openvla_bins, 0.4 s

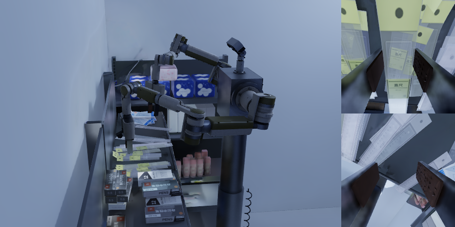R -99 -7 1916, -9 96 27, -60 -27 76, 54. L -202 173 1668, 2 93 36, -27 -34 90, 40. Camera 793, 0 -94 -34

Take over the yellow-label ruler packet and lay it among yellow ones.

128 128 128 128 128 128 165 137 158 78 125 148 135 87
